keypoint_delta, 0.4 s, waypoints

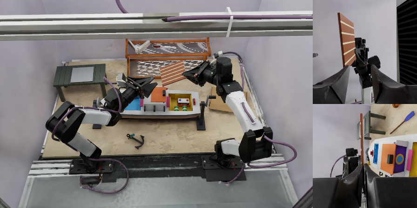R 131 842 918, -67 22 71, 38 92 7, 5. L -19 864 891, 67 -28 69, -28 -95 -11, 38. Camera 1172, 0 75 66, 100 0 0

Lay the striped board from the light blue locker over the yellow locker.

R530560488495500494491490495 L507495504522525497497538502
